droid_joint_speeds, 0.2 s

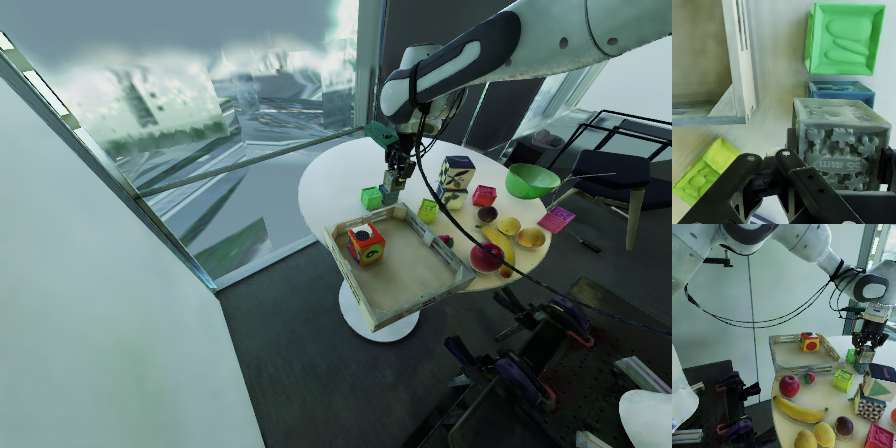R joints 10 44 -18 -82 18 122 97, 719 -44 100, -2 1 -100, 97 -22 -2, 50. Camera 311 446 516, 59 -37 -72, -54 -84 -1

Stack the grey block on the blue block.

[0.01, 0.00, 0.00, -0.02, 0.01, 0.01, 0.00, 0.88]
